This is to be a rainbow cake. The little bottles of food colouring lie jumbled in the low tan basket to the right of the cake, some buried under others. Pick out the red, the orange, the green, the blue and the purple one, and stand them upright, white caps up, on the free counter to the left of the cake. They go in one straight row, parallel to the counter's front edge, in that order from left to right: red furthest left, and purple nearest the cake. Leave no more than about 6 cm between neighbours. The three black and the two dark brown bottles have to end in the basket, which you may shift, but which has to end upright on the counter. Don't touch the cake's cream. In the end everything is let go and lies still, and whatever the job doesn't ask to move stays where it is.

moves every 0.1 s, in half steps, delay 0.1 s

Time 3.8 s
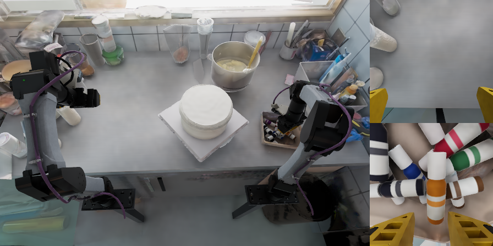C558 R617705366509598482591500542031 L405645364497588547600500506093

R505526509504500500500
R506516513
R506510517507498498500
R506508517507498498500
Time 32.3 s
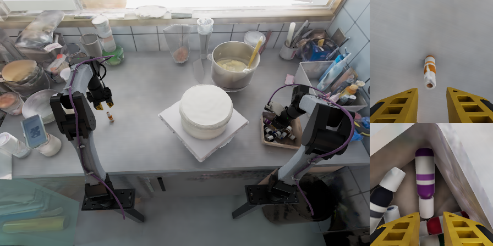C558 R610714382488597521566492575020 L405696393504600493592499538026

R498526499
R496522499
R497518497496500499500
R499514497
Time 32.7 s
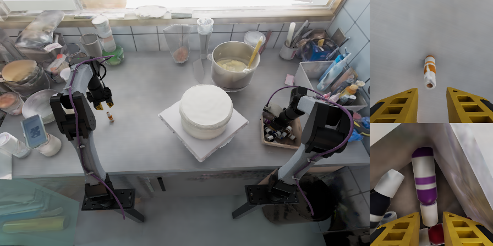C558 R610716382487597521566493575020 L405696393504600493592499538026

R501510496
R503508497
R503506497
R503506497
R503506497
R503506497
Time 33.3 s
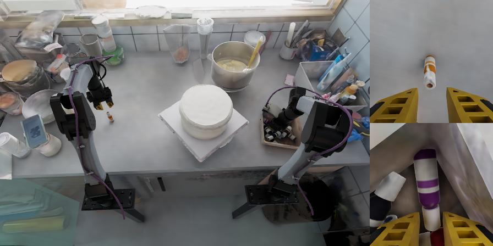C558 R609717382487597520566494575020 L405696393504600493592499538026

R503504497
hold
hold
hold
hold
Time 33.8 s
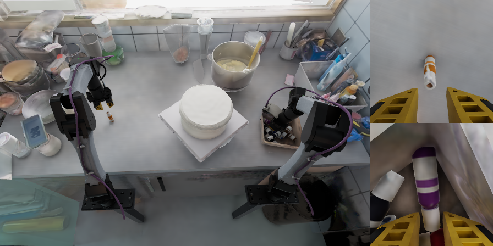C558 R610718382488597520566493575020 L405696393504600493592499538026

hold
hold
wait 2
R500500500499500502487
R500500500499500502487
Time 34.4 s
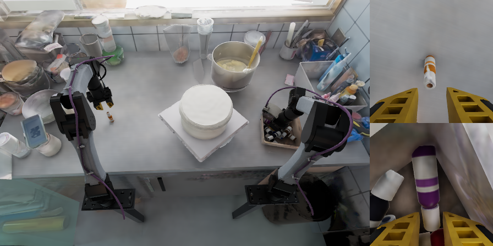C558 R610718382488597519566493575018 L405696393504600493592499538026

R500500500499500502492
R500500500500500500493
R500500500500500500493
R500494496499500502490
R497488490497500503490
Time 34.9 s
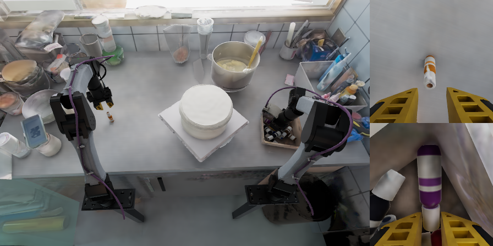C558 R610718382488597519566493575015 L405696393504600493592499538026

R499474487
R499458480495500502490
R498432471489506502490
R500408468487510501490
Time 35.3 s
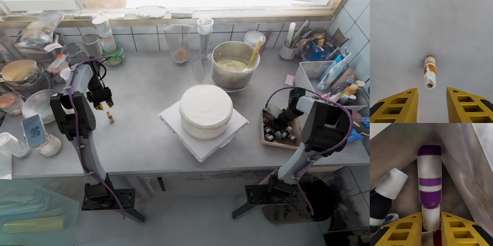C558 R609718381487598517566496575015 L405696393504600493592499538026

R497380475482528497490
R491364475476544495490
R473358475469562492490
R453356471466574489490
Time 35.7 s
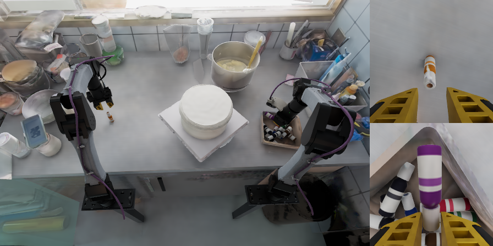C558 R610703380490599510576501566015 L405696393504600493592499538026

R442370473470576488490
R442390473473574487490
R456426474478562491490
R469452481483548493490
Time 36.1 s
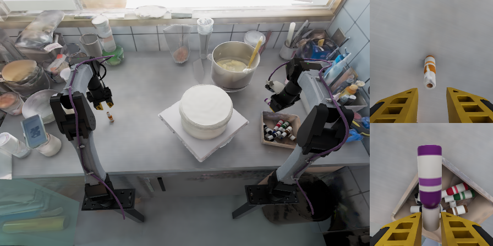C558 R600684383497600505592501540015 L405696393504600493592499538026

R486472480489532496490
R497478481493520495490
R502482484495512496490
R503482488497506497490
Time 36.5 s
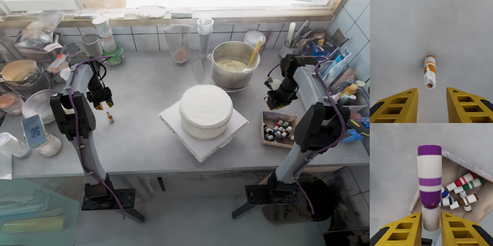C558 R597682382498600500597502525015 L405696393504600493592499538026

R501482492
R502482494
R502484494
R500490494
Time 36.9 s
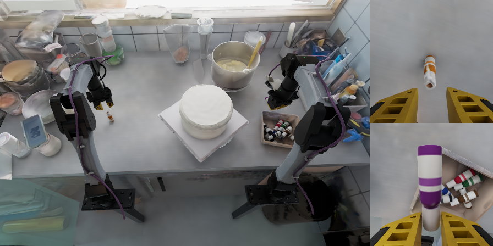C558 R597680381499600499597501523015 L405696393504600493592499538026

R500496496
R499496497
hold
hold
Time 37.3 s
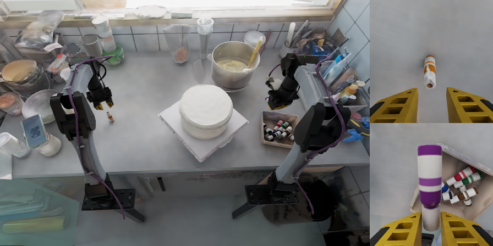C558 R597680380499600498597501523015 L405696393504600493592499538026

R499496502
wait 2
R489486500506504502490 L503492510510504495500
R477474498508506507490 L507482520523508492500
R449446499520514514490 L516456526546522486500
R427418499530522522490 L526430532567534481500
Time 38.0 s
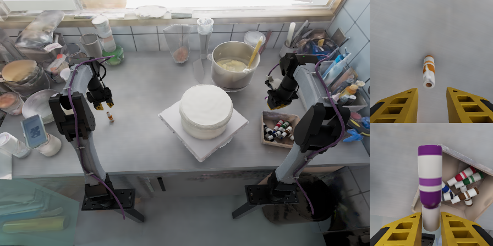C558 R596679381499600499598501522015 L406695393505600496593497537026

R392394496538530534490 L536406523587548480500
R368382496543534543490 L543392523600558481500
R346392493537536553490 L556394516606566488500
R336404496532536560490 L569396516610572494500
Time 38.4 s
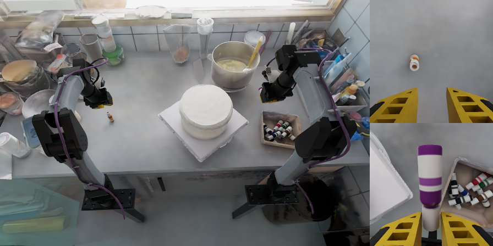C558 R580664379489598517599509512015 L411683388516594529597479514026

R327420503526534566490 L580404510611574501500
R321428512522532569490 L585402507614574506500
R317438512515526572490 L589402503616572511514
R314448509508524574490 L592398500617572514514
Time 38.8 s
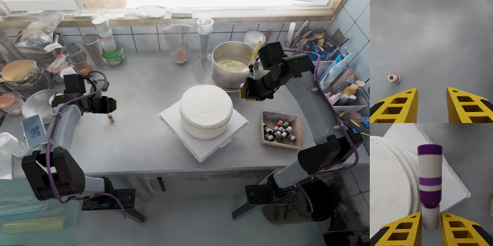C558 R554653375467590529594533503015 L422673382532573561595480475029

R312456508501518574490 L601400494619570519508
R308458507497516574490 L602398491621568521500
R307458506493510572490 L599402487624566525500
R304462507487508572490 L594400485625562527500
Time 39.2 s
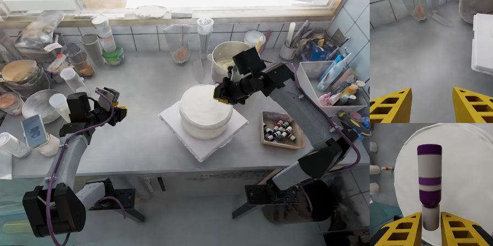C558 R526649371445578530581559495015 L436666376550542576582506443039

R300474506482502568490 L588404483627558528500
R299484503477498564490 L586404478628554529500
R301488499472494560490 L575408478628548529500
R302484496470492559490 L568414479628544531500
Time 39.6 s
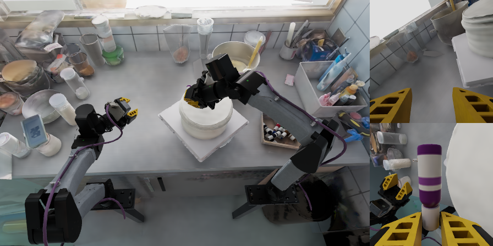C558 R497649368427565522564576486015 L449661373568511572562544435040

R321476497474492556490 L552428482616536526500
R341464496477490553490 L544436481608530525500
R382458501485492544490 L530454484583522519500
R411460504491494535490 L521470489561514515500
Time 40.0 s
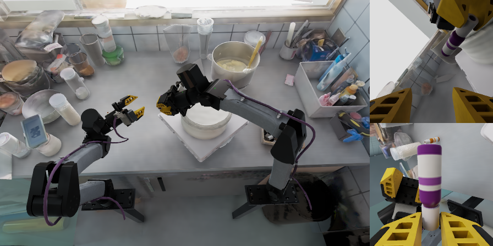C558 R473655365417556509552581472015 L456657373580490560545575452040

R444462506498496527490 L513476490541508510500
R463466507502496522490 L510484491528506506500
R473468509505496519490 L507488492520504504500
R475472509508496518490 L506492496514504503500
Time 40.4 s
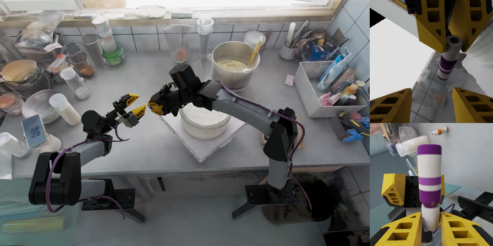C558 R467653364415552506547582467015 L458654372583484554540584464040

R475472509508494518490 L507496498510504502500
R475474509508494518490 L506500500507504503500
R477476508509496516490 L504498500508502501500
R484478509508498514490 L503496499506500500500
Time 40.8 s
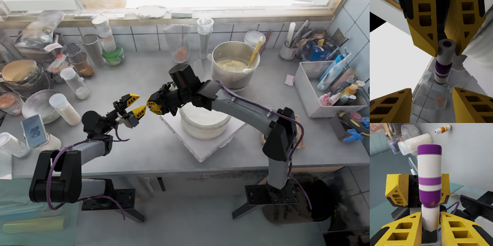C558 R465652365413549505545583467015 L458654372583483553539586466040

R489482506506498511490 L503494499
R493488506504498506490
R497496503
hold
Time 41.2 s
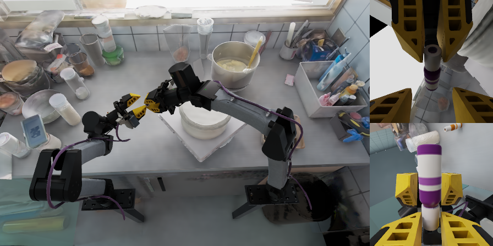C558 R463650365410544505541586470015 L459653371584482552538587468040

hold
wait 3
L499504513496494500500
L502508522492488499500
L514504529491484501500
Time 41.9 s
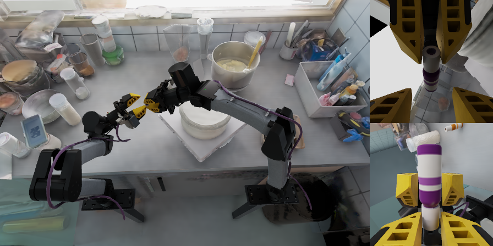C558 R463650365410544505541586470015 L459653371583482552538587468040

L526500534492482503500
L525490529499486504500
L519478523505488504500
L509480516506492502500
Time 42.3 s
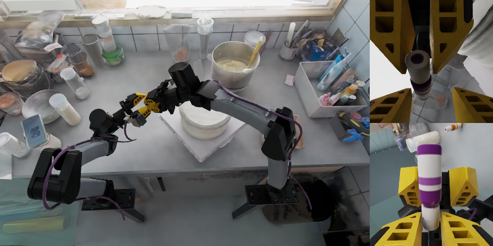C558 R463650365410544505541586470015 L464655374581485556539586468040

L502482511504494501500
L498484510
L497482507
L497482507
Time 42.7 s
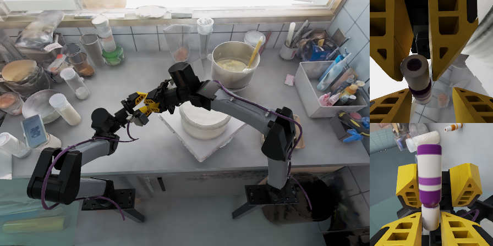C558 R463650365410544505541586470015 L465655375580485558539587469040

L500482506
L498484506
L499488502
L499494502500500500467
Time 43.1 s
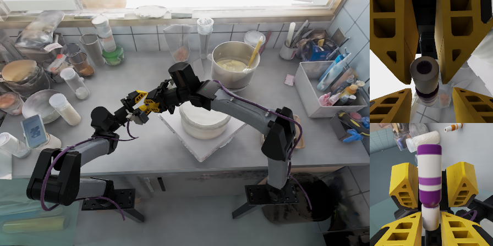C558 R463650365410544505541586471015 L464653375580484558539587470040

L500498500500500500467
L500498500500500500485
L500500500500500500490
L500500500500500500490
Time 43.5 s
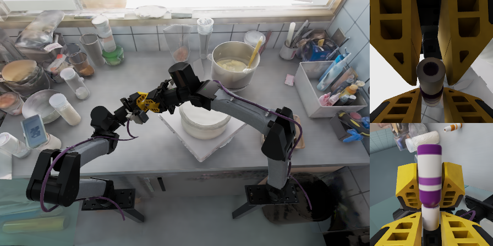C558 R463650365411544505541586470015 L464652376580484558539587470018

L500500500500500500490
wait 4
R500500500500502500524
R500500500500502500524
R499500502500502500517
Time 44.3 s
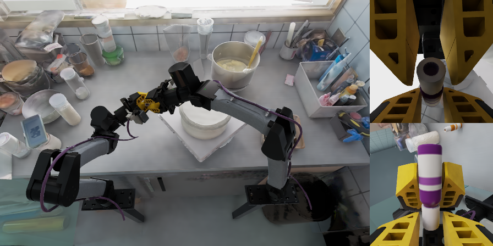C558 R463650365411544505541586470029 L464653376580484559539587470018

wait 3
R514500503501502498500 L494504500498500499490
R527500502500504496500 L487508499494500498490
R567500509501512487500 L474516507480492492490
R606500509504518480500 L463524513463486485490
R661496518507526471500 L448538523439474474490
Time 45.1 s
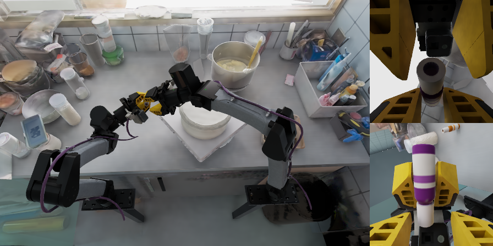C558 R466651365412546507542585470038 L463653376579485560540586468018

R698496526510532463500 L436550533423462466490
R712502525510534457500 L435568535411452459490
R713514516510532452500 L436584533404446454490
R710528507505528448500 L437596529405438452490
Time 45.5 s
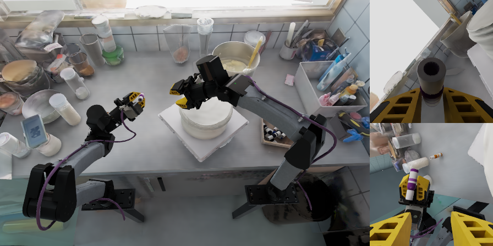C558 R492646371421556524547581467038 L455656379566495575558567453018

R712538501500524444500 L440600526409434452490
R712542497496522445487 L449606521418428453490
R711542492494520444487 L448606518425422456490
R710544485492518443493 L452608520437414458490
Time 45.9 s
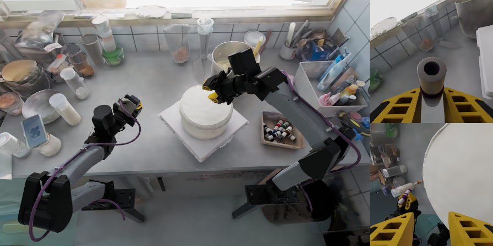C558 R523646377440570539557572461029 L449669382542520589583531454018

R707544482490516444500 L452610524446408462490
R704546479486514443500 L463612529459416467490
R700546477483512444500 L472600532473424470490
R694552477481510443500 L482584534488444476490
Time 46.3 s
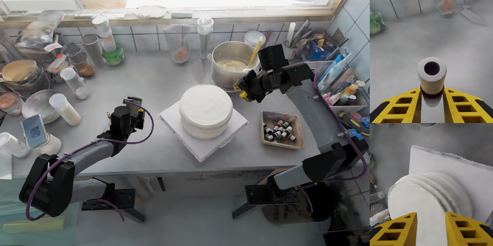C558 R555652381464583543567555450025 L446688385512544589598509482018

R689556479479508444500 L494564538501462477490
R679574482473506442500 L497548542512476481490
R673596486466506444500 L503542542515486482490
R656630486456504446500 L501538535516492487490
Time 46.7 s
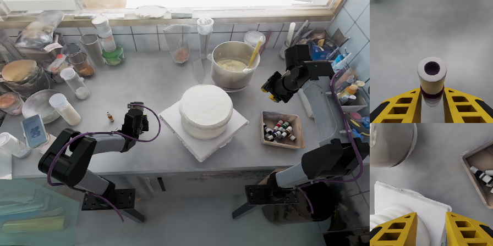C558 R585658383491590542572535440025 L445703388499552585600504499018

R641650484451504449500 L497538529513494490490
R612658488453502456500 L495530517509496493490
R592660491457502462500 L491528512507496494490
R565642487464500471500 L491516507507496494490
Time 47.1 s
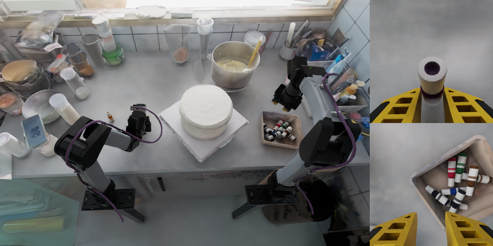C558 R604681382512597519574504433025 L446711391498551586600502501018

R548626482472500478500 L492510503506496496490
R532584478480500486500 L493506502504496495490
R523556475484500492500 L494506500504496495490
R518530475488500493500 L492508499504496495490
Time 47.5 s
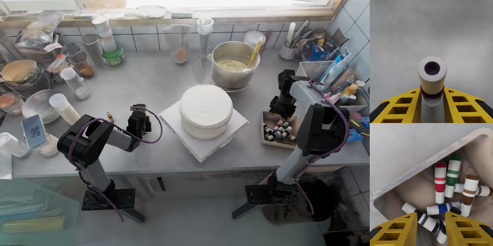C558 R610699382520598507574489434025 L446711392498550586600502501018

R515522474489502496500 L492508499504496495490
R512518470486502497500 L493508497
R511518468486502497500 L493506497
R511518466486502497500 L494504498
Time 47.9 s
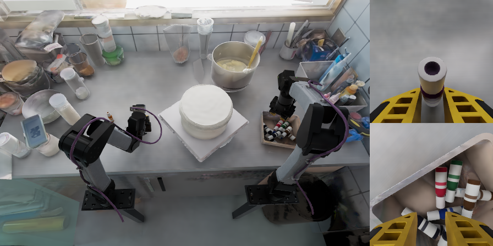C558 R610700383521597508574489434025 L445712392498549587600500502018

R511518466486502497500 L496502499
R509514471488500497500 L499504497
R505508481492500499500 L499502497
R501504487
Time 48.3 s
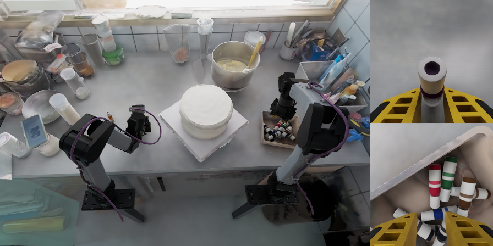C558 R612701381523597505573486433025 L445712392498548588600499503018

R499504491
R498502493
R498502493
R498502493
R498502493
R498502495
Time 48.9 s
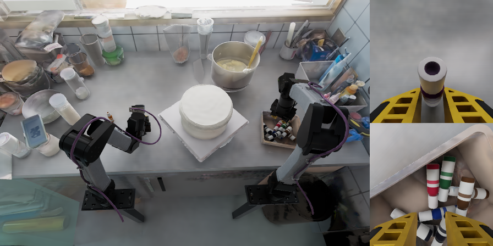C558 R612702380523597504573485434025 L445712392498548588600499503018

R500500496
hold
hold
hold
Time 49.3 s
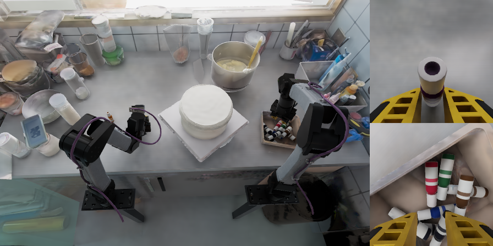C558 R612702379523597502573484434025 L445712392498548588600499503018

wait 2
R503508510504500500500
R506518517507500498500 L500502500
R510540519509500499500 L503504499
R516558526511500498500 L503508499502502501490
R515554521511500498500 L503514497
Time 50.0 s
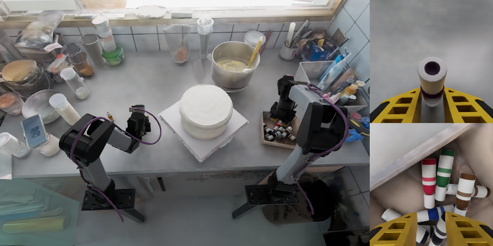C558 R612706378523597500573483434025 L445712392498548587600499503018

R512542520510500497500 L503516499
R506518524511500498500 L504510501502502501490
R504506527511500498500 L504508501
R505500526511500498500 L504508501
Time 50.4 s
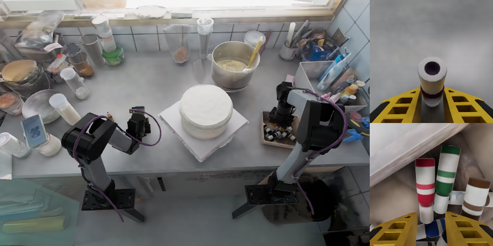C558 R614713376522597499573483434025 L444714391497549587600500503018

R504500523511500498500 L504508501
R505500521510500497500 L503508499
R503500520509500499500 L503508499
R502498516507500498500 L503508499
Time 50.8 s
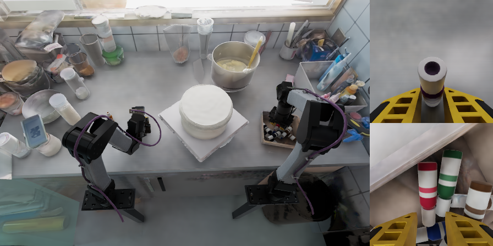C558 R614713378523597501573484434025 L444714391497548588600500503018

R502500511 L503508499
R502500507 L501508498
R500500504 L501508496
L501508496
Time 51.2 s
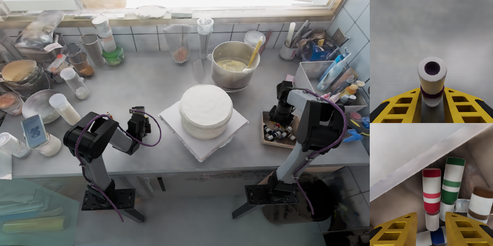C558 R614713379523597503573485433025 L445714392497547588600499503018

L501506496
L500506496
L500506496
L500506496
R501500503 L499506497
R500504506503500499500 L499506497
R502510507 L501506496
R503514510 L501506496
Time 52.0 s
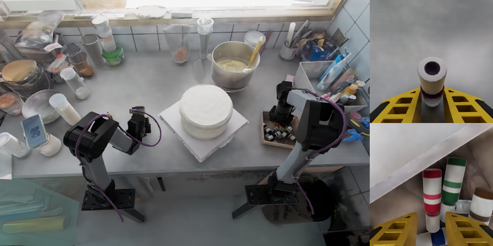C558 R614713380523597503573485433025 L445714392497547588600500503018

R504520506 L500506496
R504526501 L499506497
R503522497 L500506496
R502524494497500501500 L501506496
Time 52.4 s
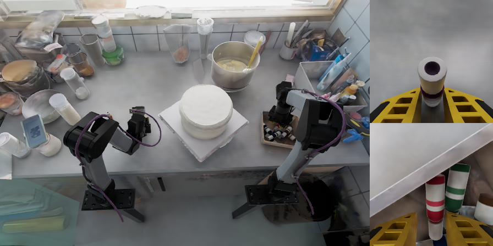C558 R615715381524597504573485433025 L445714392497547588600500503018

R500520496 L499506497
R500510496 L499506497
R500506496 L499506497
R500504496 L499506497
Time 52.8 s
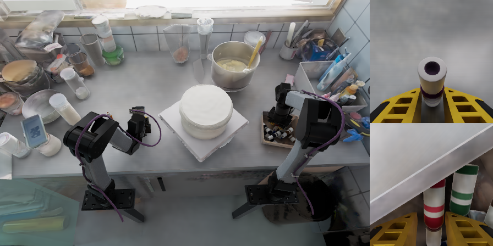C558 R615717380524597503573484433025 L445714392497547588600500503018

R498504495 L499504497
R498504495
R498504495
R499502497
hold
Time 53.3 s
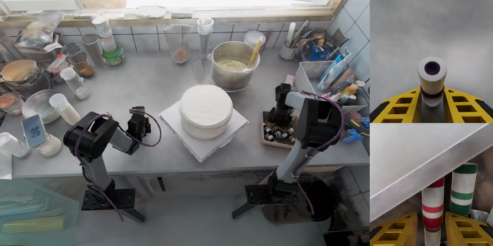C558 R615718380524597503573484433025 L445714392498547588600500503018

hold
hold
hold
hold
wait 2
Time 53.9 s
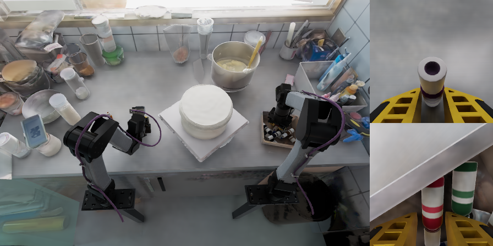C558 R615718380524597503573484433025 L445714392498547588600500503018

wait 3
R500500500502500501482 L498502499498500499514
R500500500500500500482 L498502499498500499508
R500500500500500500489 L500500500498500499505
R500500500502500501489 L509478514510500495500
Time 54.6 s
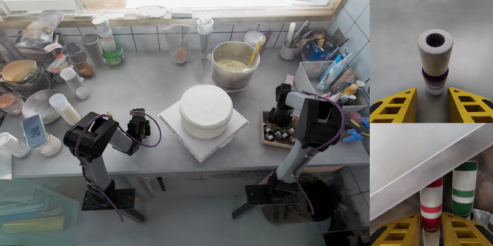C558 R615718380524597503573484433019 L444718389497552585600502502028

R500500500502500501489 L507478516510500495500
L505478515510498497500
L505478515510498497500
R500494494499500502490 L503478508507498498500
R501488487497500501490 L499476502504498500500
R498472482495500502490 L499466487
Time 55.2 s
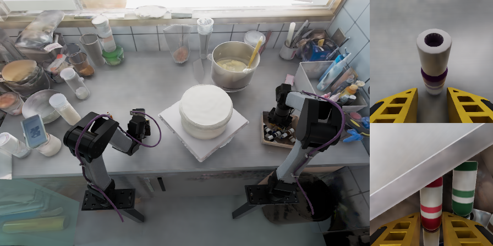C558 R615718380523597503573485433019 L444718389497552585600502502027

R497458481 L499456474504496501500
R490434477494504504490 L500444466506496500500
R485412479495510507490 L497444463507496498500
R478386485497526514490 L495454470507494498500
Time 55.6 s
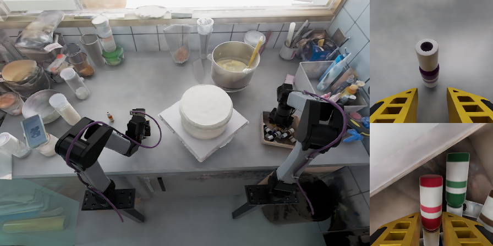C558 R614715377521598501573485433019 L445712386498552586600502501027

R471372486498542521490 L494464478506494496500
R456362485498562527490 L494476487505494498500
R444360478497578531490 L492484493505494498500
R440372479495578528490 L493486495505496498500
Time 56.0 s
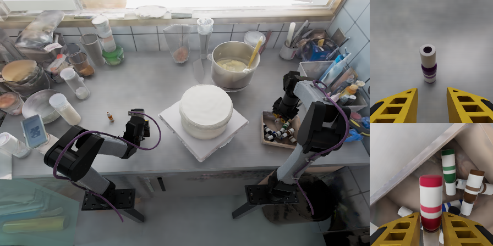C558 R611698380512599502561494421019 L445708383499551586600501501027

R438388478494574526490 L494484498505496498500
R448418480493558519490 L496482499507496498500
R456442485493544512490 L496480500507496498500
R467466485490528509490 L497482501507496498500
